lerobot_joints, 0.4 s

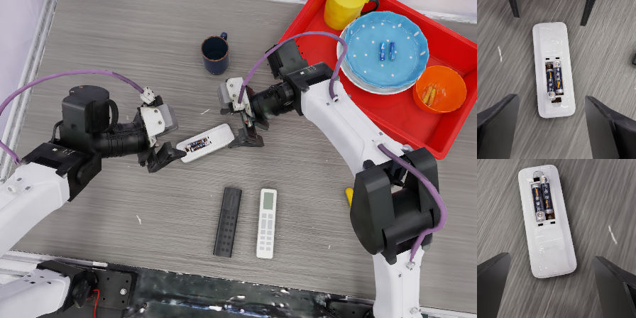R joints 28 138 108 -46 -62 -74, 368 50 60, -33 83 -45, 93 36 0, 74. L joints -9 83 40 -1 44 35, 318 147 102, 38 -78 -50, -90 -45 0, 58. Camera 145 1 756, 22 2 -98, 13 -99 0
{"right_j1.pos": 28.4, "right_j2.pos": 137.6, "right_j3.pos": 108.2, "right_j4.pos": -46.3, "right_j5.pos": -62.1, "right_j6.pos": -74.2, "right_grip.pos": 84, "left_j1.pos": -9.3, "left_j2.pos": 83.5, "left_j3.pos": 40.5, "left_j4.pos": -1.4, "left_j5.pos": 44.4, "left_j6.pos": 34.8, "left_grip.pos": 66}

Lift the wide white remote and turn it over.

{"right_j1.pos": 27.8, "right_j2.pos": 146.1, "right_j3.pos": 121.2, "right_j4.pos": -63.2, "right_j5.pos": -67.6, "right_j6.pos": -87.2, "right_grip.pos": 85, "left_j1.pos": -9.3, "left_j2.pos": 83.5, "left_j3.pos": 40.5, "left_j4.pos": -1.4, "left_j5.pos": 44.4, "left_j6.pos": 34.8, "left_grip.pos": 66}
